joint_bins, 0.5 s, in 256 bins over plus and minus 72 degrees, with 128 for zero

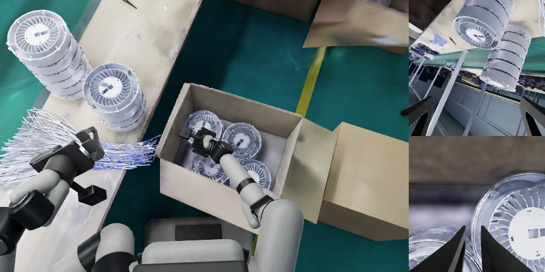R joints -4 7 -30 -69 -32 23 -37, 460 -3 -264, 27 43 -86, 92 -38 9, 15. L joints 41 74 127 -139 32 -37 -92, 275 241 363, 79 -2 -62, -29 88 -39, 89. Camera 30 -23 1075, 32 -1 -95, -4 -100 0

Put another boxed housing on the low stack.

126 121 134 144 123 118 130 45 128 128 128 128 128 128 128 253
